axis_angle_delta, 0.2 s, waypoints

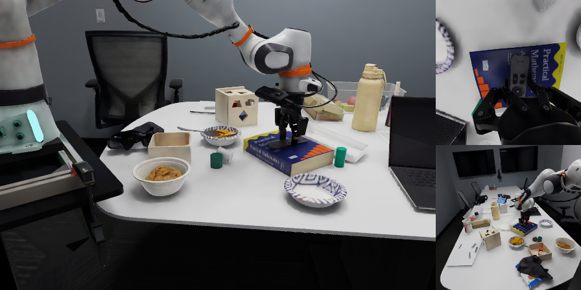R 697 -251 59, 0 0 -100, 17 98 0, 59. Camera -61 -921 449, 54 75 -38, 82 -58 0

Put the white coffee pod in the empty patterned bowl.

position: -0.7 0.3 0.9; rotation: -0.01 0.18 -0.98 0.3; gripper: 6.2
